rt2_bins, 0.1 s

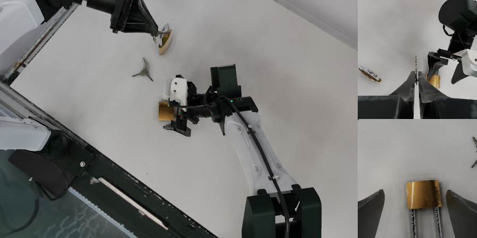R 253 105 62, -46 78 -43, 87 49 -3, 81. L 357 216 240, 47 -78 -41, -73 -61 32, 2. Camera 142 3 749, 15 10 -98, 57 -82 1

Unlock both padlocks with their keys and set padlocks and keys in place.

0 128 129 128 128 128 129 1 128 128 128 128 128 128 255
